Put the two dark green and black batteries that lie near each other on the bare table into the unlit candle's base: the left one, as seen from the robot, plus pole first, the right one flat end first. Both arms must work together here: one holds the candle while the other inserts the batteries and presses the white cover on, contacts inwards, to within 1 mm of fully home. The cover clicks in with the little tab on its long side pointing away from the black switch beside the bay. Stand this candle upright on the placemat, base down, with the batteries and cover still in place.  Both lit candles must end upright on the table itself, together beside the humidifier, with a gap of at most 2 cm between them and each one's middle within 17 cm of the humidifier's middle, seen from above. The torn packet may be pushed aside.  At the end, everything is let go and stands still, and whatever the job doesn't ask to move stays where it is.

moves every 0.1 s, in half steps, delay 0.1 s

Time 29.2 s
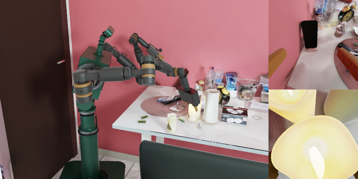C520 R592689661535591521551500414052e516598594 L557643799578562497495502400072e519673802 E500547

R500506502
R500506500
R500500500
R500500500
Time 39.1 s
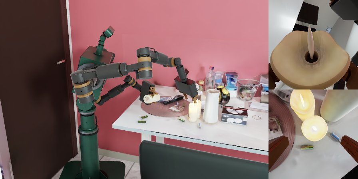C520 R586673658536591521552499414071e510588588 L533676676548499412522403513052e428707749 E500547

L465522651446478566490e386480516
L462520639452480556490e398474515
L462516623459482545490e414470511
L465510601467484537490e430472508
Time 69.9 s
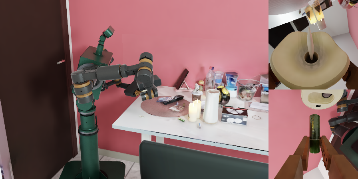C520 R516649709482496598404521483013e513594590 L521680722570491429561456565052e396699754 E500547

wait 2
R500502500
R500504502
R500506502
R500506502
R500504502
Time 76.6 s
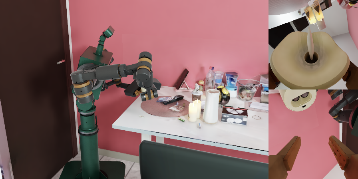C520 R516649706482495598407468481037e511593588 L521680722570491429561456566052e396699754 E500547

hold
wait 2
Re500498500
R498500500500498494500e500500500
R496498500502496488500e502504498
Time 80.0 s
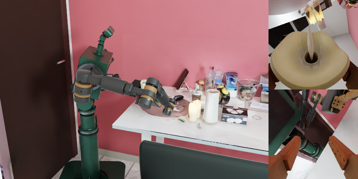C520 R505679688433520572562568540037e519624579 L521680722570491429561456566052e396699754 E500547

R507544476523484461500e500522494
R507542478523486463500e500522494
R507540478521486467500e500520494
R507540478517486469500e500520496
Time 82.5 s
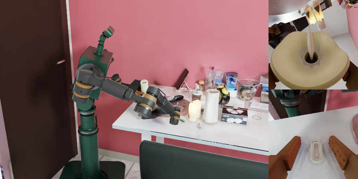C520 R509703674431538561566501575037e519634578 L521680722570491429561456566052e396699754 E500547

R502504500
R500504500
R500504500
R500504500
R500506500
R500506500
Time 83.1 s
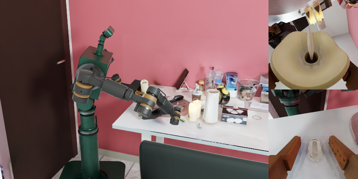C520 R510704674431539561567501575037e519635579 L521680722570491429561456566052e396699754 E500547

R500504500
R500504500
R500506500
R500506500
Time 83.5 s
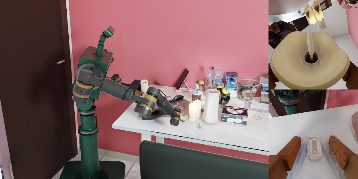C520 R510705674431538561567501575037e519635579 L521680722570491429561456566052e396699754 E500547

R498504500e502496508
R498504500e502496508
R500500500
R500500500
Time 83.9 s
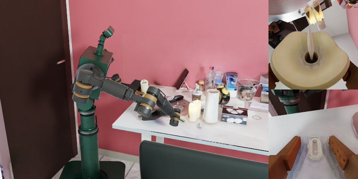C520 R510705675431538561566500575037e520635580 L521680722570491429561456566052e396699754 E500547

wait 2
R500500500500500500495
R500500500500500500495
R500502500500500500493
R500500500500500500493
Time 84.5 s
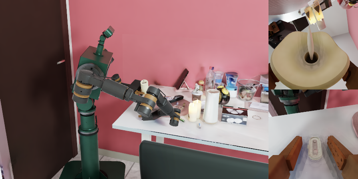C520 R510705675431538561566500575032e520635580 L521680722570491429561456566052e396699754 E500547

R500500500500500500493
R500500500500500500493
R500500500500500500493
R500500500500500500493
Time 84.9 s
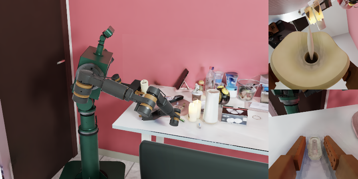C520 R510705675431538561566500575023e520635580 L521680722570491429561456566052e396699754 E500547

R500500500500500500493
R500500500500500500493
R500500500500500500493
R500500500500500500494
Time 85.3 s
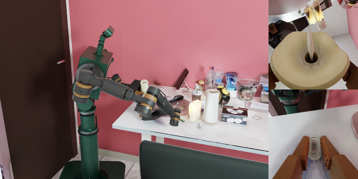C520 R510705675431538561566500575013e520635580 L521680722570491429561456566052e396699754 E500547

R500500500500500500495
R500502500500500500495
R500500500500500500495
R500500500500500500495
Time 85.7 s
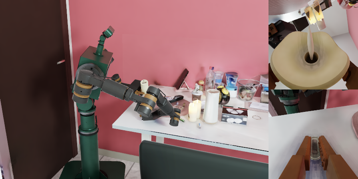C520 R510705675431538561566500575010e520635580 L521680722570491429561456566052e396699754 E500547

R500484500500500500506
R500466500
R500444500
R500428500
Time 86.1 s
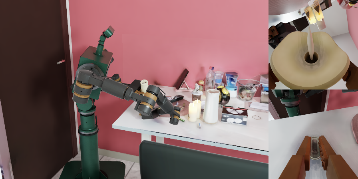C520 R509701674430538561566501575010e519632579 L521680722570491429561456566052e396699754 E500547

R502458500471516525500
R502492500442532550500
R498502498438532554500
R500500500438534556500
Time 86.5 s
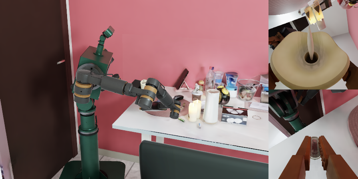C520 R509694674431538561572539558010e519623580 L521680722570491429561456566052e396699754 E500547

R500500500438534554500
R500502498438532554500
R500500500438534556500
R500500500436534554500
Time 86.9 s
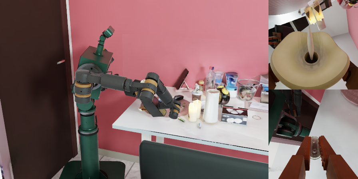C520 R509694674431538561553585507010e519618585 L521680722570491429561456566052e396699754 E500547

R500500498436532554500
R500500500438534554500
R500502500438534554500
R500502500438532556500
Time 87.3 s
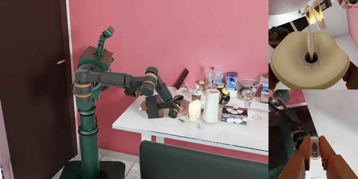C520 R510694674431538561507588453010e519612591 L521680722570491429561456566052e396699754 E500547

R498500500438534556500
R500500500436534554500
R500500500436532554500
R498500500438532554500
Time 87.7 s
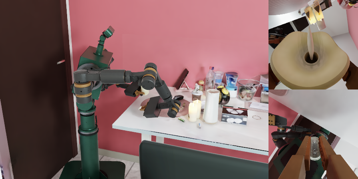C520 R509693674430538561457546422010e519609598 L521680722570491429561456566052e396699754 E500547

R500502500467518529500
R500502500496504504500
hold
hold
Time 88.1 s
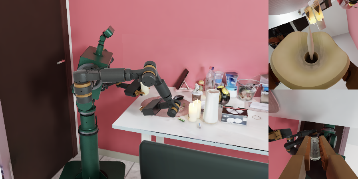C520 R509693674430538561442521421010e518607601 L521680722570491429561456566052e396699754 E500547

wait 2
R516512485488510498500e496486496
R554540446460536497500e484456487
R585552407444558498500e473436477
R569536414458548497500e475448479
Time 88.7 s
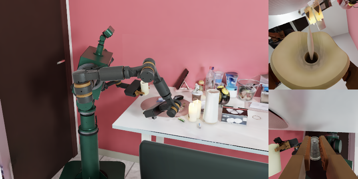C520 R518699667443551564428506431010e516602600 L521680723570491429561456566052e396699754 E500547

R529514459484518497500e490478490
R504500494
hold
hold
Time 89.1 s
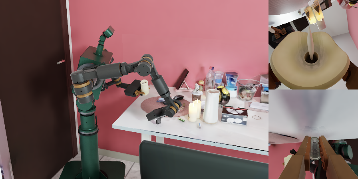C520 R524703658454560565418499442010e513596597 L521680722570491429561456566052e396699754 E500547

hold
R500502500
R500504500
R500506500
R500506500
R500506500
R500506500
R500506500
R500504500
R500504500
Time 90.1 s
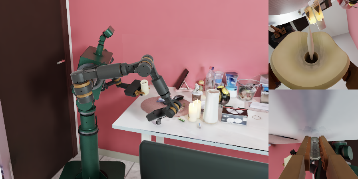C520 R524704658454561565418500442010e514597597 L521680722570491429561456566052e396699754 E500547

R500506500
R500504500
hold
hold
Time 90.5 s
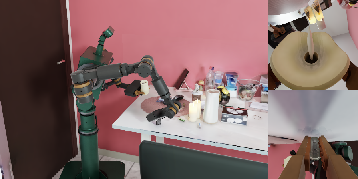C520 R524704658454561565418500442010e514598597 L521680722570491429561456566052e396699754 E500547

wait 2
R500500500500500502522
R500500500500500502522
R500502500500500500514
hold
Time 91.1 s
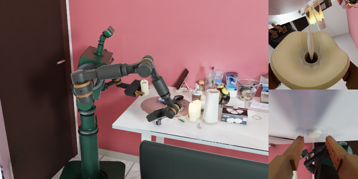C520 R524704658454560565418500442030e514598597 L521680722570491429561456566052e396699754 E500547

hold
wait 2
R500486500
R498474500
R500458502
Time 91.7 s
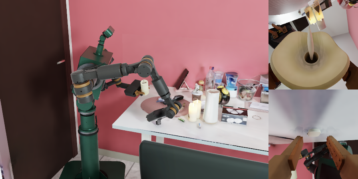C520 R524703658454560565418499442031e514597597 L521680722570491429561456566052e396699754 E500547

R500446500
R502468500
R502494500
hold
